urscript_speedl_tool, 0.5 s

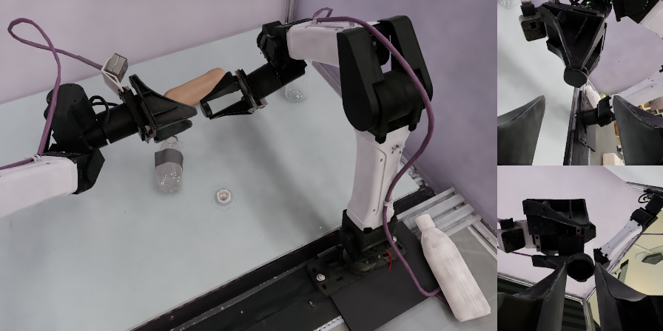R -72 505 481, -87 36 -34, 48 50 -72, 29. L -121 496 451, 84 2 54, 27 -87 -40, 73. Camera 700, 0 83 56, 100 0 0

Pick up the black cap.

speedl(in_tool([0.001, 0.001, 0.002, 0.00, 0.00, -0.01]), a=5) # right
rq_move(255) # right
speedl(in_tool([0.000, 0.000, 0.000, 0.00, 0.00, 0.00]), a=5) # left
rq_move(36) # left
